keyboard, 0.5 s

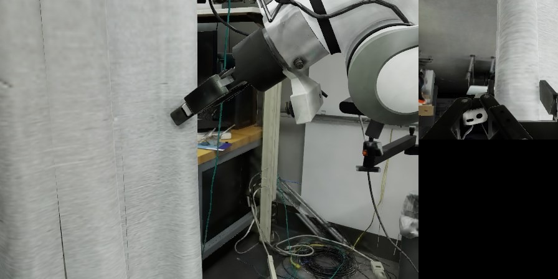R -35 105 574, -77 58 29, -35 0 -94, 53. Camera 544, 0 24 97, 100 0 0

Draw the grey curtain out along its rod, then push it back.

> a34 s50 x40
